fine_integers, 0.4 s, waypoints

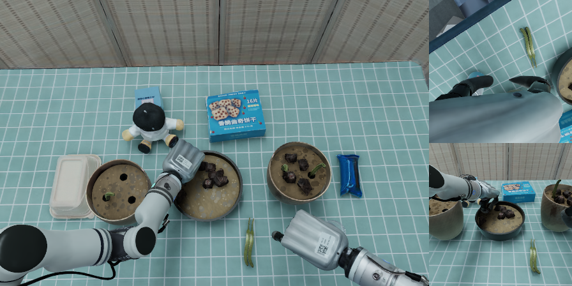R 275 -196 150, 0 0 -100, 50 87 0, 25, tips 1 104 120, -9 130 143, -13 84 77, -31 89 70, -47 89 61. L 480 51 42, 0 0 -100, 87 -50 0, 10, tips -3 97 118, 15 110 147, 17 85 87, 30 82 75, 47 84 65. Camera 220 -23 861, 39 0 -92, -3 -100 -1
27477,-19605,15002,8071,30341,-37,2543,115,10436,11984,-862,12958,14288,-1300,8366,7678,-3100,8901,7012,-4736,8856,6085,48015,5132,4224,27175,15713,-29,1012,-293,9742,11762,1489,10993,14679,1665,8452,8677,2958,8182,7470,4701,8432,6544

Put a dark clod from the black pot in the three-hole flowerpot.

27475,-19593,15024,8087,30347,-44,3200,126,10482,11912,-862,12950,14286,-1300,8366,7678,-3100,8902,7012,-4734,8860,6075,47901,5724,7188,27187,15709,-43,0,-293,9741,11762,1490,10994,14680,1665,8453,8677,2959,8182,7472,4700,8432,6542
